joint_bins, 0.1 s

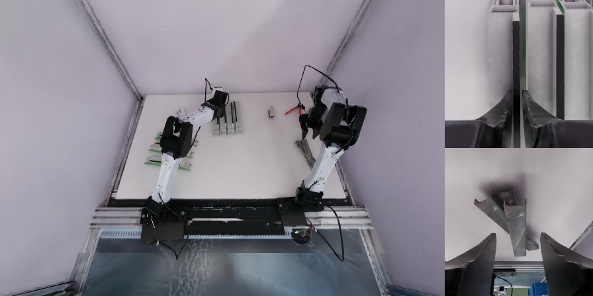R joints -19 122 97 -70 1 -16, 331 -431 73, -9 1 -100, -4 -100 -1, 48. L joints -32 140 111 -17 -22 -20, 546 34 55, 75 -2 -66, -3 -100 0, 7. Camera -145 29 852, 49 -1 -87, -7 -100 -3

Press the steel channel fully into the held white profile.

128 129 129 126 128 127 135 128 128 128 128 127 128 0
